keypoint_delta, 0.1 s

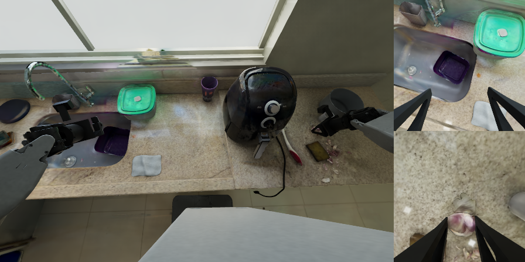R 633 702 329, -14 97 22, 86 1 51, 42. L -409 523 242, -18 82 55, 95 0 31, 89. Base. Head 0 65. Camera 736, 1 91 41, 100 -1 0

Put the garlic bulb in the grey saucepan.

R524463511513502510508498496 L500500500500500500500500500 B500500500
